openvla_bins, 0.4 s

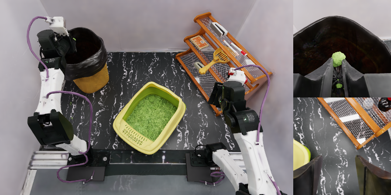R 322 -7 791, 19 -45 87, 97 19 -12, 55. L -355 -270 853, 4 -74 67, 100 2 -3, 16. Camera 956, -1 -50 -86

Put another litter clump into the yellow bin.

128 128 128 128 128 128 164 129 128 128 128 129 127 98
